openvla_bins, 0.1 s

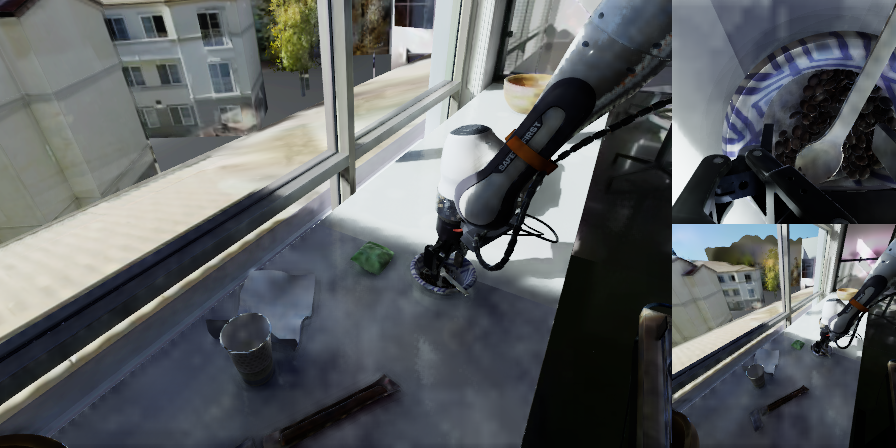R 259 111 860, 4 82 56, -83 34 -44, 73. Camera 616, -5 -83 -56

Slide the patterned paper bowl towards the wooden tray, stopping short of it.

127 114 118 128 127 128 255
